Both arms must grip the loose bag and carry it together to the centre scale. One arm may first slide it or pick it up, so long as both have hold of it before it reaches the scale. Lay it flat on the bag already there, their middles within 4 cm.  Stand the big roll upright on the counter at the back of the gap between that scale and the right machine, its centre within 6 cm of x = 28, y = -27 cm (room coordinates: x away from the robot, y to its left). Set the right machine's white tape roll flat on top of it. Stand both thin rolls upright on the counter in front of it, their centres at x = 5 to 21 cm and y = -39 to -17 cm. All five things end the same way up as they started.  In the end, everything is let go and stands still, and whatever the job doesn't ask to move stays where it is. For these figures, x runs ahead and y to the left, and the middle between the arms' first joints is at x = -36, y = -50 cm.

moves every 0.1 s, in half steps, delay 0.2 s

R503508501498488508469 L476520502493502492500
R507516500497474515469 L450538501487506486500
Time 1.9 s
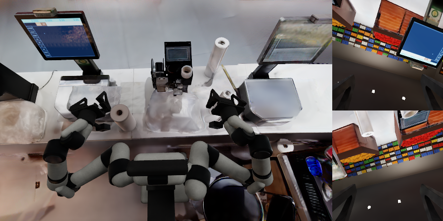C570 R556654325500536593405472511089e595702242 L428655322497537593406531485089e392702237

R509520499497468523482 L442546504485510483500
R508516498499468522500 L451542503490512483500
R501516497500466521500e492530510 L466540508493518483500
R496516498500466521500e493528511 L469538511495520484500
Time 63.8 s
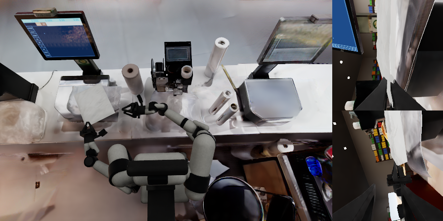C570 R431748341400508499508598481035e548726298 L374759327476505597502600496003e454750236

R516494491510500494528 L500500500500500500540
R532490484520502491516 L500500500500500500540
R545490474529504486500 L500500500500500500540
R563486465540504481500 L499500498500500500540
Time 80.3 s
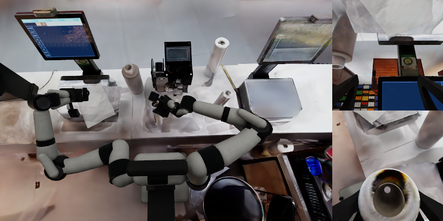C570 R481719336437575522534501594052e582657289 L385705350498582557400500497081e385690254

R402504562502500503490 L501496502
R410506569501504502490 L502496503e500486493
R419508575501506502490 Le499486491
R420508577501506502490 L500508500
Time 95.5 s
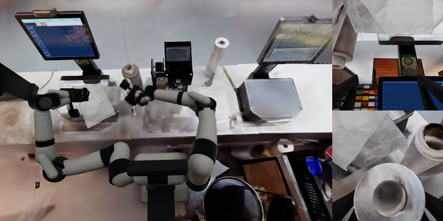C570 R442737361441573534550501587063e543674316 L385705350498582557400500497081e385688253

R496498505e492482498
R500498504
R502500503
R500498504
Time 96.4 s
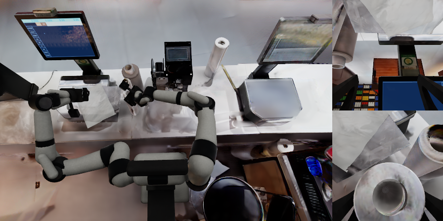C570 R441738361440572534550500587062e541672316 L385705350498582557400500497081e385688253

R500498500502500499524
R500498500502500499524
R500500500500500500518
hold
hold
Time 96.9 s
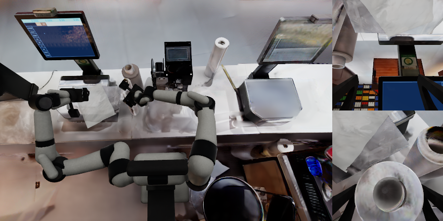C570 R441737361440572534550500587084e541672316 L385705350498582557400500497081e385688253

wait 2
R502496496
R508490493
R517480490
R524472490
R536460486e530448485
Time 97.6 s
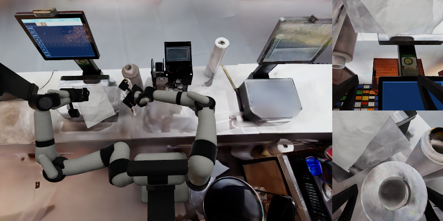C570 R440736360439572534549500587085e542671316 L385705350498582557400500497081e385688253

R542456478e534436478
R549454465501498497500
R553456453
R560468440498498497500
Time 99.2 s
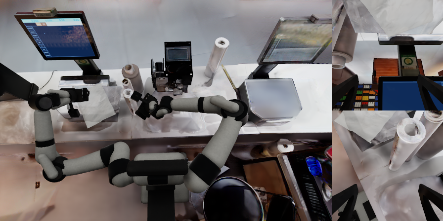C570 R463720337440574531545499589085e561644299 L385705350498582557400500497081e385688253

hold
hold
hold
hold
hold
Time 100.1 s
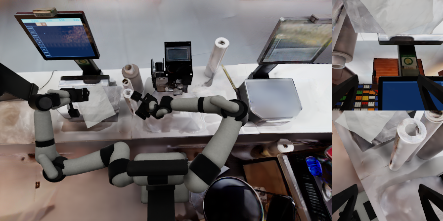C570 R462720337440574530545500589085e561644299 L385705350498582557400500497081e385688253

done
